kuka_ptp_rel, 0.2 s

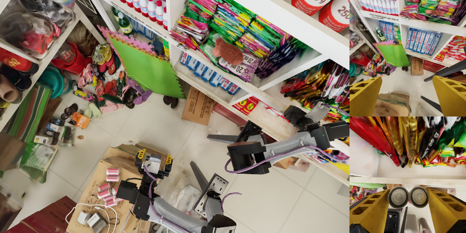R joints -132 52 43 -54 -28 -37, -80 -367 159, 8 -61 -79, -100 -6 -6, 67. L joints 17 95 69 -57 57 81, 336 117 172, 31 -78 -54, -93 -37 1, 92. Camera 320 -3 962, 5 -7 -100, -83 -55 0

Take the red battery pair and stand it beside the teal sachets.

R: PTP_REL {A1 0.29, A2 -0.04, A3 -0.06, A4 0.21, A5 0.36, A6 0.50}
R: GRIP(26.9)
L: PTP_REL {A1 0.00, A2 0.00, A3 0.00, A4 -0.06, A5 0.00, A6 0.00}
L: GRIP(93.0)
